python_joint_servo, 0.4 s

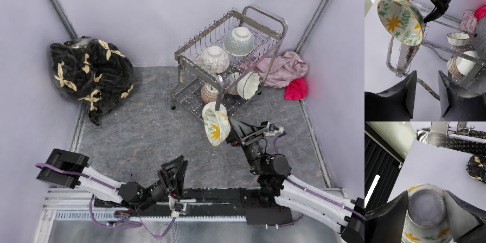R joints 53 30 10 50 26 81, 185 -124 335, 81 38 45, 37 26 -89, 56. L joints -104 66 7 80 -43 91, 75 28 247, 49 -83 27, -8 -36 -93, 31. Camera -170 9 954, 50 3 -87, 1 -100 -3
right.servo_j([0.926, 0.532, 0.167, 0.871, 0.450, 1.412])
right.gripper.move(0.056)
left.servo_j([-1.813, 1.154, 0.131, 1.403, -0.745, 1.587])
left.gripper.move(0.031)

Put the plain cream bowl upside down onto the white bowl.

right.servo_j([0.427, 0.362, 0.126, 0.668, -0.157, 1.289])
right.gripper.move(0.015)
left.servo_j([-1.840, 1.138, 0.102, 1.461, -0.791, 1.613])
left.gripper.move(0.032)
